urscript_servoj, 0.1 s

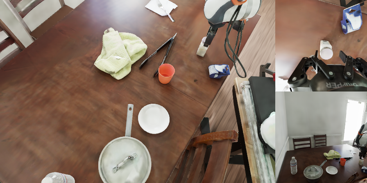R joints -34 19 -25 -135 20 151 -55, 246 -445 108, -1 1 -100, 33 94 1, 74. Camera 539 233 825, 4 -46 -89, -100 -8 0
servoj([-0.6017, 0.3384, -0.4289, -2.3539, 0.3469, 2.6358, -0.9671])
rq_move(43)

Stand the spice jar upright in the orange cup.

servoj([-0.6230, 0.3682, -0.4085, -2.3269, 0.3651, 2.6425, -0.9902])
rq_move(157)
